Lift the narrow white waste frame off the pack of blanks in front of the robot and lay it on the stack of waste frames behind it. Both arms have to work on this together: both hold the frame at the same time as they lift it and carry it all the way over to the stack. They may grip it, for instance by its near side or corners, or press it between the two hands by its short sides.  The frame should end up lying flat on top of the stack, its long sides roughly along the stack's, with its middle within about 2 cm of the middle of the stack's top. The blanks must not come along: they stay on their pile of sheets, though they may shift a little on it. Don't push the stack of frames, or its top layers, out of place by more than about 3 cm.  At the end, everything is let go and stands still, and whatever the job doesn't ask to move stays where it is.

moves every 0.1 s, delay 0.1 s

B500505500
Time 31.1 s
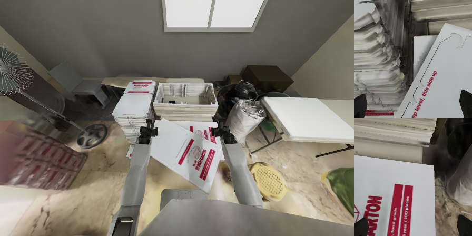C553 R587685360507563577599485503089e580652209 L444684360493562578599514498089e452652209 E500553

L500503498 B500510500
L500503498 B500515500
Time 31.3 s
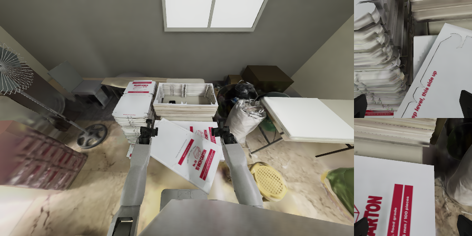C553 R586685360507563577599485503089e580652209 L444684360493562578599514498089e452652209 E500553

L500502498 B500519500
L500502498 B500520500
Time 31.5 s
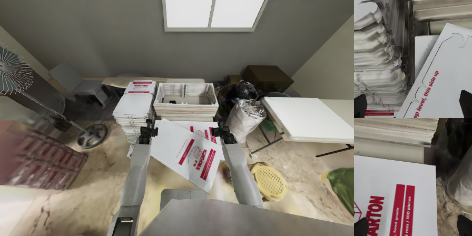C553 R582687360507563577599485503089e576654210 L439687361493562578599514498089e447654210 E500553

L500502498 B500521500
L500502498 B500521500
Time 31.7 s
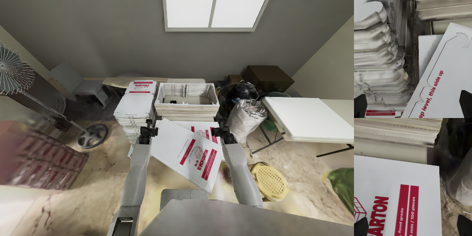C553 R583684366508563577599485503089e576652215 L440684367493562578599514497089e448651216 E500553

L500501499 B500521500
B500521500
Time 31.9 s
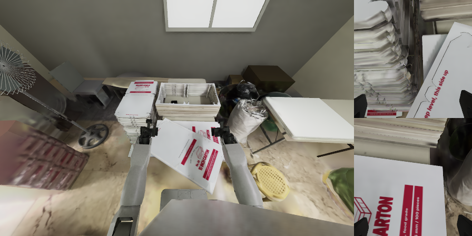C553 R586685357507563577599485503089e579652207 L443684358493562578599514498089e451652207 E500553

B500521500
B500520500
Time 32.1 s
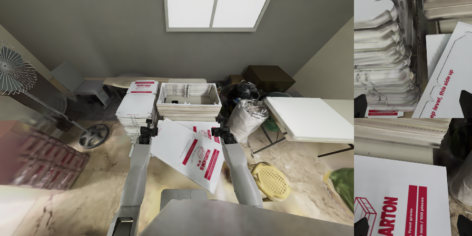C553 R585684361507563577599485503089e579652211 L442684362493562578599514498089e450652211 E500553

B500520500
B500520500
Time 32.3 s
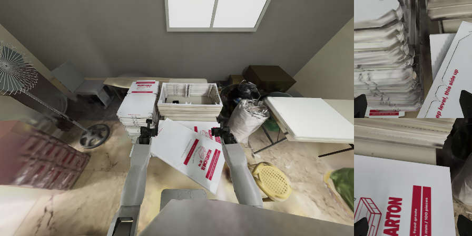C553 R584683364507563577599485503089e577651214 L441683365493562578599514498089e449650214 E500553

B500521500
B500521500
